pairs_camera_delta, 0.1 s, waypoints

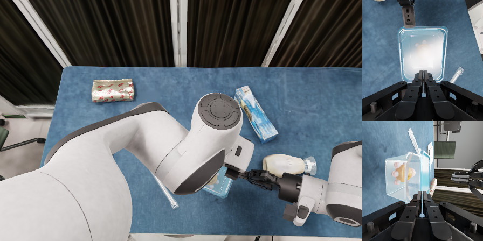R 176 156 759, -89 -20 40, -28 -46 -84, 2. L 66 114 709, 2 40 92, -41 84 -35, 1. Camera 855, -2 -39 -92

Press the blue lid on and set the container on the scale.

R: position x=+3 y=+10 z=+19 rotation rx=-0.4 ry=-0.5 rz=-0.2 grip=-2 | L: position x=+0 y=+1 z=+2 rotation rx=-0.3 ry=+0.0 rz=-0.3 grip=-1
